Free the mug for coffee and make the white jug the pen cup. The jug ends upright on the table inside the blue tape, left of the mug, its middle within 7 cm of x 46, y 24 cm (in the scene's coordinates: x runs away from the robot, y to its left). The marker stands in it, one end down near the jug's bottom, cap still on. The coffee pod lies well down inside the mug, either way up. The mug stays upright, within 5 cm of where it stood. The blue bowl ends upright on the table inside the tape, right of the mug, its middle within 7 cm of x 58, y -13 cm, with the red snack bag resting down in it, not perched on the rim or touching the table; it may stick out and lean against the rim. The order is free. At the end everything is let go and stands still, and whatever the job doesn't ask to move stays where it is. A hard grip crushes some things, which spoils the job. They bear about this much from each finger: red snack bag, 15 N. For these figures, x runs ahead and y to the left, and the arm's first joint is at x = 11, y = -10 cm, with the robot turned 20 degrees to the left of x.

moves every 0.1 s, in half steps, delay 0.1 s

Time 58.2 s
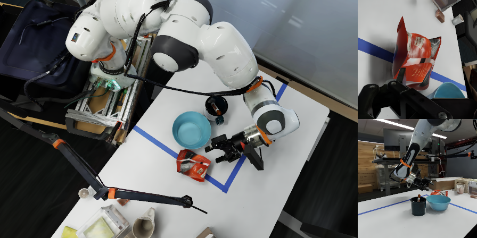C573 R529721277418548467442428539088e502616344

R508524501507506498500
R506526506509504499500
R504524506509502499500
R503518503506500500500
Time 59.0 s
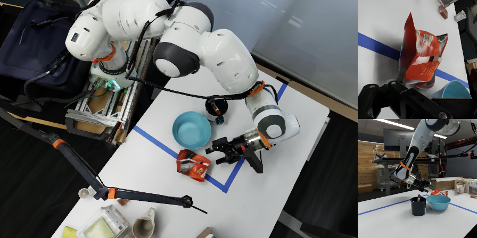C573 R530725276418549471443428539088e503620343

R499496502
R497496501
R497496501
R497496501
R497496501
R497496501
R497496501
R497496501
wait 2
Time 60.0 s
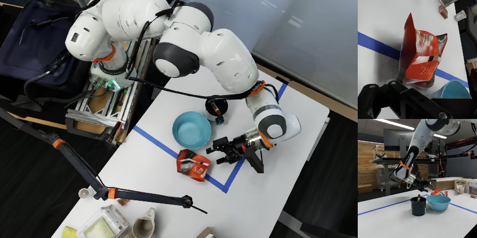C573 R531724276418549471443428539088e503620343

R496500501
R496500501
R497502501
hold
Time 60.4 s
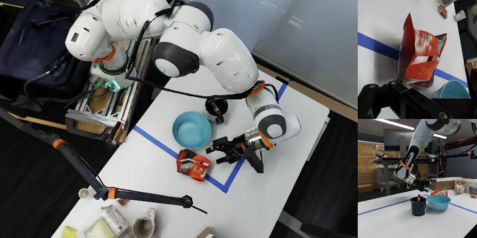C573 R530724276418549471443427539088e503620343

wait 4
R495518485497514501500
R489534471494530504500
R482550460492544506500
R482566447492550506500
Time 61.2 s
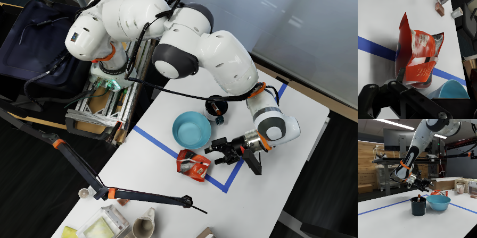C573 R528724275416548476446427542088e502622341

R473572450493542502500
R465572460496534499500
R456560474499524497500
R453546484499518496500
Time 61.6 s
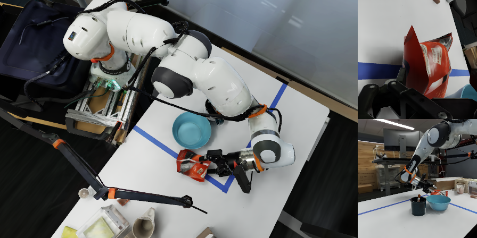C573 R521732268412547493457427552088e501636333

R461534491499512496500
R466530494498508495500
R478520503497506497500
R489512507
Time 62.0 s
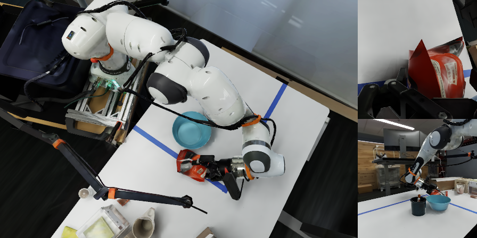C573 R514737265412548499459426554088e499638329

R499504508
R502502507
R502504505
R502504505
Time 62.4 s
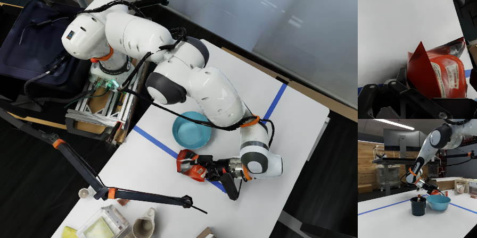C573 R513738266413549499459427554088e499637329

R502504505
hold
hold
hold
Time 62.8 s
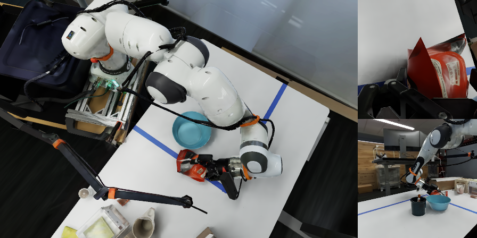C573 R513738267413549500459428555088e499636329

hold
hold
hold
hold
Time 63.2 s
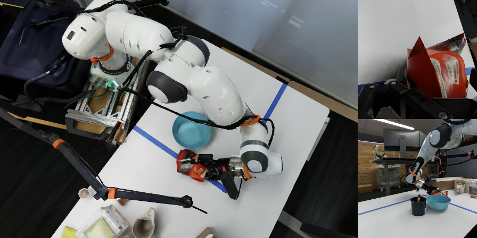C573 R513738267413549499459428556088e499636330

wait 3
R501500498500500500481
R501500498500500500481
R501500498500500500484
R501502498500500500493
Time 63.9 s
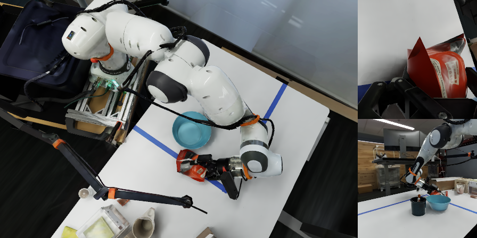C573 R514738266413549499459428556073e499636330

R498504499
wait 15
R500502500502500501507
R500502500502500501507
R500502500502500501506
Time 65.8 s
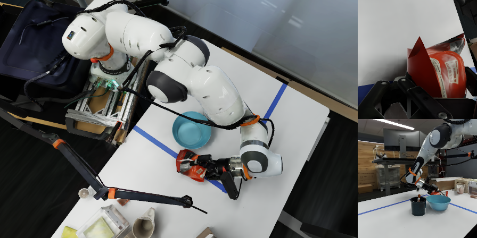C573 R513738267413549499459428556074e499636330

R503498499
R505496498
R505494498
R505494498
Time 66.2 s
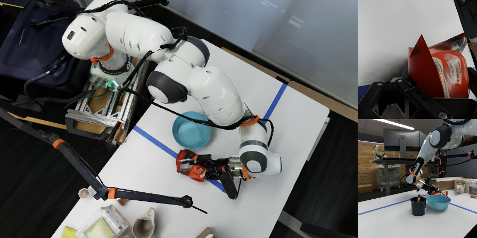C573 R513739267413549499459428556077e499637330

R504496499
R502496501
R499496502
R499498504500500500492
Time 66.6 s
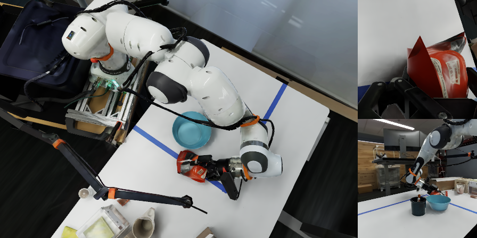C573 R514739266413549499459428555077e499637330

R499498504500500500492
R499498502500500500493
hold
hold
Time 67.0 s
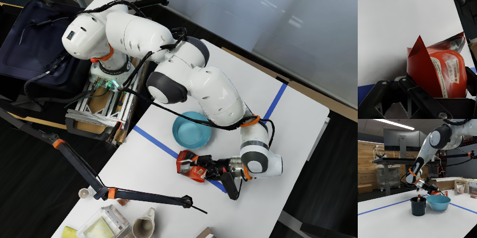C573 R514738266413549499459428555069e499636330

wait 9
R499462491
R498426480
R493382495499498491500
R485346512499496485500
R477344553499492472500
R475382559500492477500
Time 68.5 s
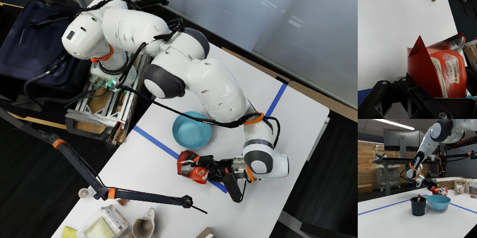C573 R515726265415553499455430556069e497625331

R465396596499490468500
R467438632496488456500
R476466661494486445500
R477480687495486441500
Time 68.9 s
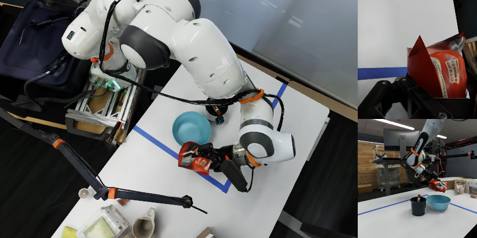C573 R517712274427568493439441553069e487598338

R465492704498488444500
R447504659500494464500
R443508603498500480500
R461502544498504489500
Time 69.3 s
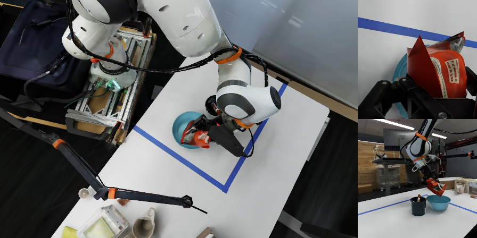C573 R517710298447584487422458547069e472578350

R484498509498506493500
R499496497498506493500
R503496492498506495500
R503496492499504496500
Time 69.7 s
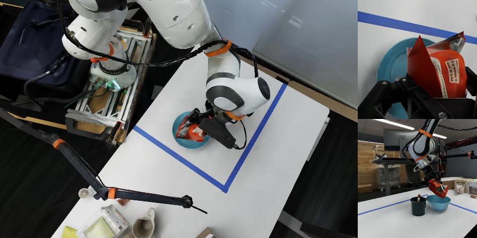C573 R514711302449585487421461547069e468575353

R501496496
hold
hold
hold
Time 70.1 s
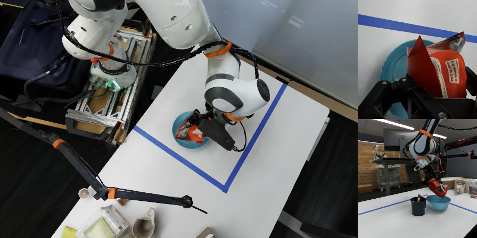C573 R514710301451586487421462549069e467574354

hold
hold
hold
hold
hold
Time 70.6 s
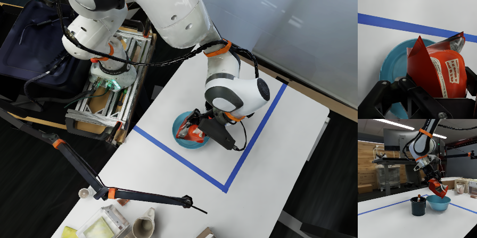C573 R514710302451586487421462549069e467574354

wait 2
R502534501
R506570502
R506594502
R504608499
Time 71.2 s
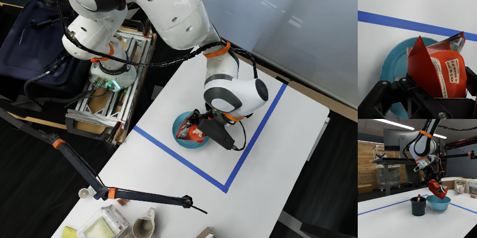C573 R514714302452587488421463548069e469575353

R504600495
R503584491496502505500
R507554486496500505500
R512530483494500504500
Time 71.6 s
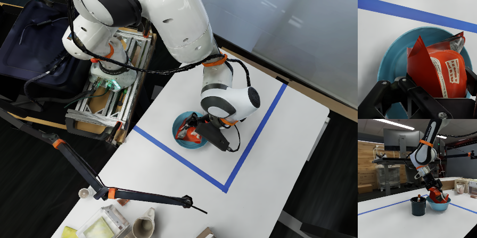C573 R513727304451587490421461548069e475580349

R515514482495500502519
R514508484493500502519
R512508485493500502517
R509510486495500502508
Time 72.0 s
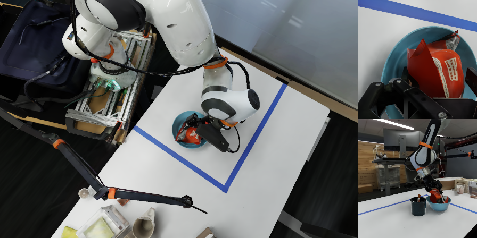C573 R514728303451587489421461548084e476582348

R508510490
R505510493
R501508496
hold
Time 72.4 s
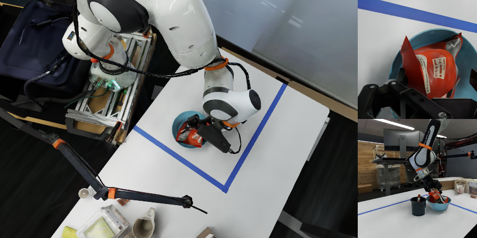C573 R515729302451586488421462548088e477583348

hold
R497494501
R497494501
R497494501
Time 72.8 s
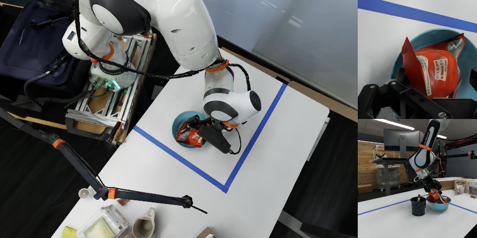C573 R515730302450586488422461549088e478583347

R499494502
R499496504
R499496504
R499496504
R499496502
R499496502
R499496502
hold
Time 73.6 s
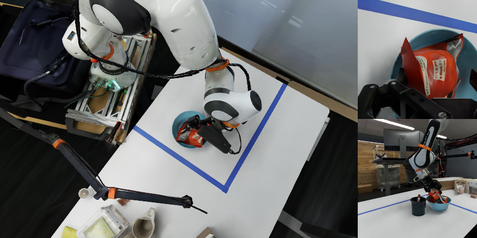C573 R515730302450586488422461549088e478583347

hold
hold
R496500501
R495502502
R497502501
R497502501
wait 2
R508466503
R519430507
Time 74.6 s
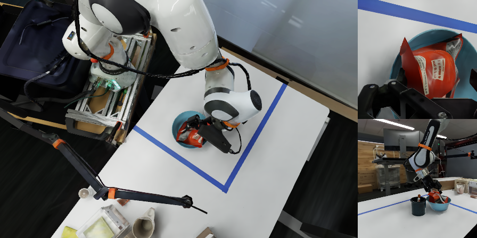C573 R515729302450586487422461549088e477583348

R520398484490506505500
R520376460480514510500
R498408415462524517500
R480450376450532523500
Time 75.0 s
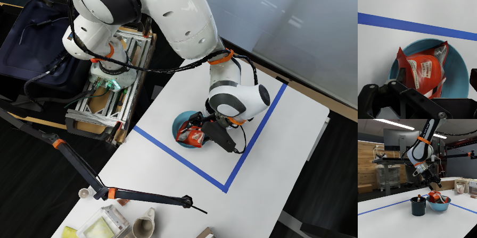C573 R516716299447583485425462554088e474579350

R462494347447532526500
R456524334448532526500
R459542327453528526500
R462546324458526523500
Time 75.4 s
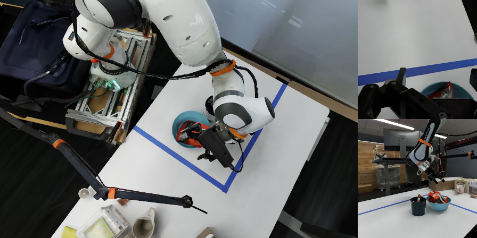C573 R508710279435572476438470573088e477583347

R466546323460522522500
R467542321461520520500
R466542319461520520500
R464540318461522520500
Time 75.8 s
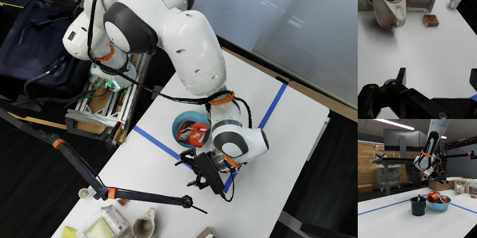C573 R499715255426561472450478584088e485595339

R465540316459524522500
R465540316456524523500
R457560332460520522500
R450580351463516521500
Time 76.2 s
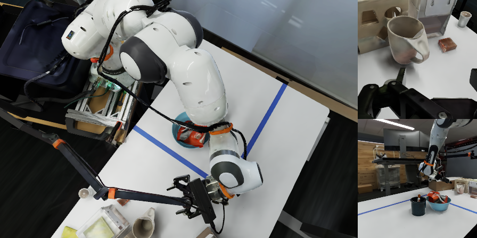C573 R489718231417549473463490592088e490611329

R470572396474508514500
R493552436482504511500
R516526465489500507500
R528506480492498506500
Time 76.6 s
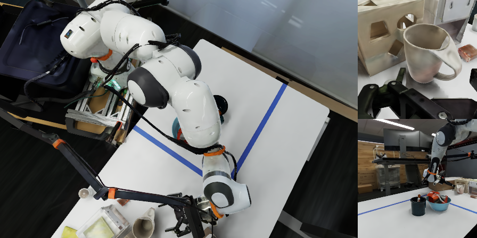C573 R480727218413541474470497595088e490629321

R529500485492498504500
R523502489495498502500
R518506491
R512508496
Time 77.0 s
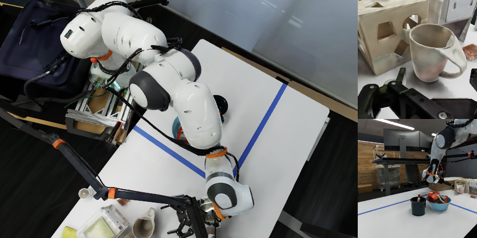C573 R483726216413540473469499595088e491632320

R505506498
hold
R499498497
R496496499
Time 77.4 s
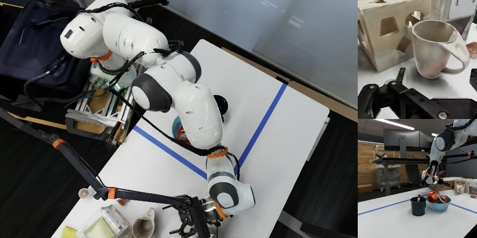C573 R484728216412539471469499595088e491635320

R497496501
R499498504
R499498504
R501500504
R499500504
R499500504
R499500504
R499500504
R499500504
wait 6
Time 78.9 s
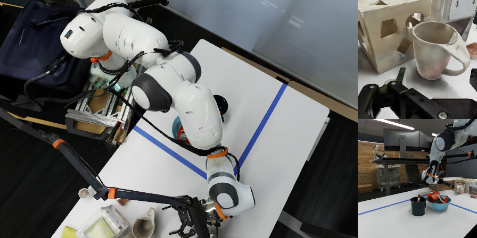C573 R484727215412539472469500595088e491635320

hold
hold
hold
hold
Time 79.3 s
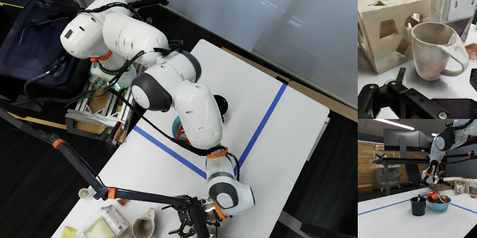C573 R484727216412539472469499595088e491634320

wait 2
R493520489498492499500
R486538480498486499500
R476550472499482502500
R468554465499478504500
R460542475499480504500
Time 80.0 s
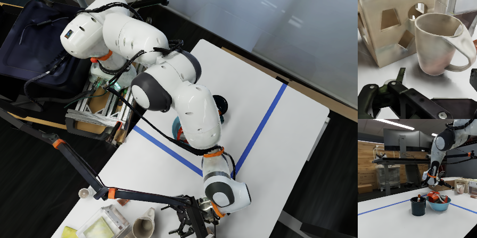C573 R483733215415541467464499593088e491634320

R454532486497484503500
R452516498497488503500
R453502507499488504500
R454490509499488504500
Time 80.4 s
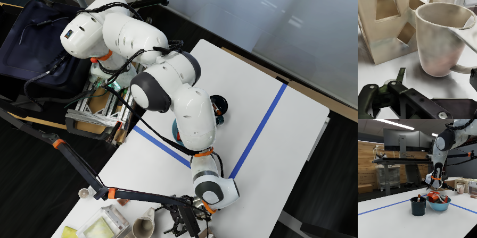C573 R476739213417540462458500591088e491633320

R456484512499488504500
R454484509499488504500
R454486505499488502500
R481474500499500502500
